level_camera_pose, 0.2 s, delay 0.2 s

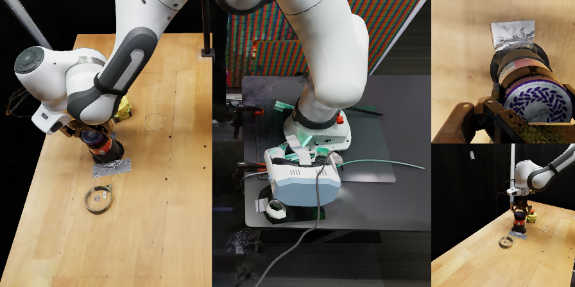R -377 760 409, 0 100 0, 99 0 10, 71. Camera 865, 0 89 45, 100 0 0
R406690352500600500599500510071

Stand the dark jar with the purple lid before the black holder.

R409670352500600501599500510031
